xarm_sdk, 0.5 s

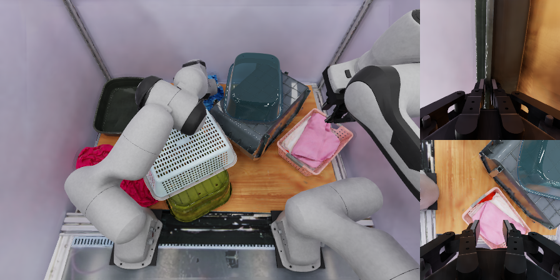R 256 -331 404, 16 5 -98, 98 7 17, 34. L 580 323 64, -17 97 -16, 3 -15 -99, 9. Camera -161 10 953, 50 2 -86, 1 -100 -1
right.set_servo_cartesian([255.7, -330.9, 403.6, 170.3, -2.4, 94.6])
right.set_gripper_position(340)
left.set_servo_cartesian([579.8, 322.8, 64.4, -99.0, -0.1, 9.8])
left.set_gripper_position(85)

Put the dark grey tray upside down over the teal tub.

right.set_gripper_position(338)
left.set_servo_cartesian([579.9, 316.5, 116.2, -90.3, -0.1, 9.0])
left.set_gripper_position(3)
